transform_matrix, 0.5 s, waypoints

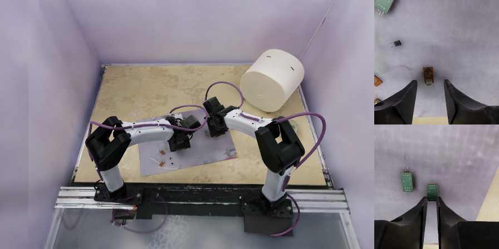R 309 -91 23, 33 12 -94, 34 -94 1, 12. L 230 70 23, 33 9 -94, 30 -95 1, 38. Camera -139 -23 915, 48 7 -87, 8 -100 -3
right matrix: 0.878 0.344 0.334 0.309 0.324 -0.939 0.117 -0.091 0.353 0.006 -0.935 0.023; gripper: 0.012
left matrix: 0.893 0.303 0.333 0.230 0.288 -0.953 0.095 0.070 0.346 0.011 -0.938 0.023; gripper: 0.038

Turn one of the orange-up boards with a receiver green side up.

right matrix: 0.877 0.345 0.334 0.309 0.325 -0.938 0.116 -0.091 0.353 0.006 -0.935 0.023; gripper: 0.026
left matrix: 0.893 0.307 0.329 0.230 0.290 -0.952 0.102 0.071 0.344 0.004 -0.939 0.023; gripper: 0.000
